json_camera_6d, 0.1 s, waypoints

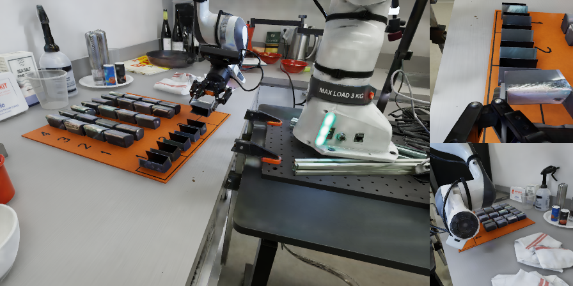R -42 -113 776, -38 80 -47, -92 -27 29, 64. Camera 350, 5 -87 -50
{"arm": {"position": [-0.042, -0.113, 0.776], "rotation": [-0.107, -0.541, -0.834, -0.919, -0.266, 0.290], "gripper": 0.064}}

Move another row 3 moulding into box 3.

{"arm": {"position": [-0.043, -0.084, 0.791], "rotation": [-0.137, -0.548, -0.825, -0.924, -0.231, 0.306], "gripper": 0.052}}
